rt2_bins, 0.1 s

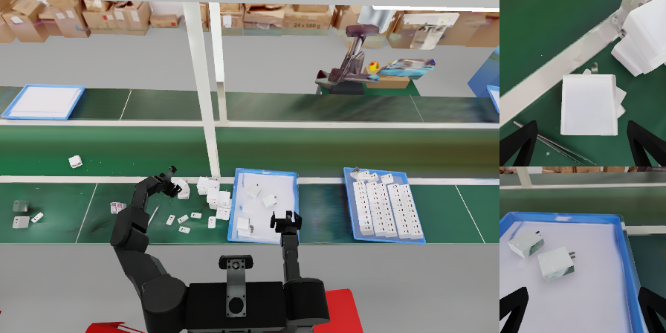R 447 -223 116, 94 0 -33, 0 -100 -2, 99. L 620 333 101, 44 -36 -82, -64 -77 0, 81. Camera -116 -16 1338, 57 -3 -82, -2 -100 2

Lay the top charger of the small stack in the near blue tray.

0 128 128 128 128 128 128 3 129 127 125 128 128 128 45
